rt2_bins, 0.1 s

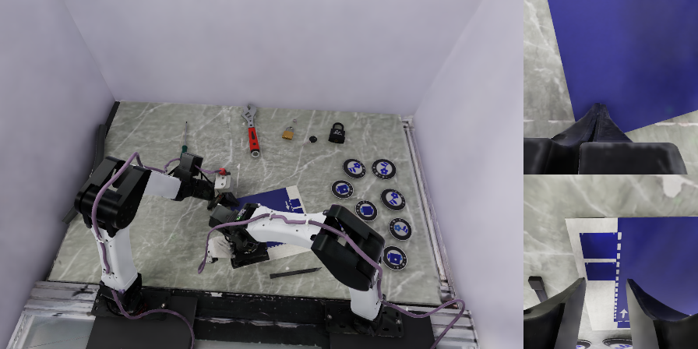R 163 -23 28, 2 4 -100, 95 32 3, 40. L 319 61 20, 2 -92 -40, -100 -2 -1, 0. Camera -133 -42 920, 53 3 -85, 6 -100 1

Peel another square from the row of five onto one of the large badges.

0 127 126 123 124 130 128 135 128 128 128 129 128 128 255
